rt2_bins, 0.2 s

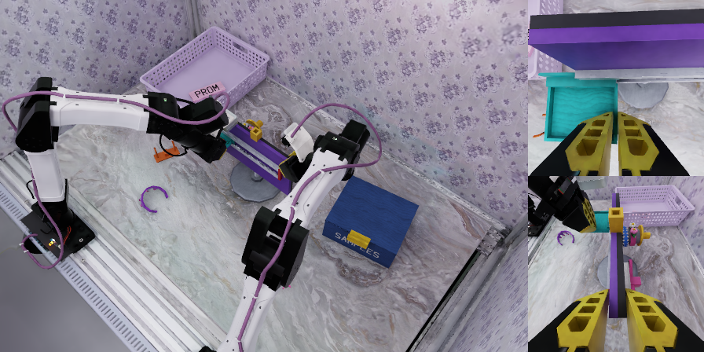R 444 -89 176, 0 78 -62, 100 0 -1, 18. L 375 87 139, 50 -1 -87, -1 -100 1, 4. Camera -68 -481 1057, 42 38 -82, 67 -74 -1

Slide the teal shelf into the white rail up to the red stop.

0 128 128 128 128 128 128 206 128 128 128 128 128 128 255
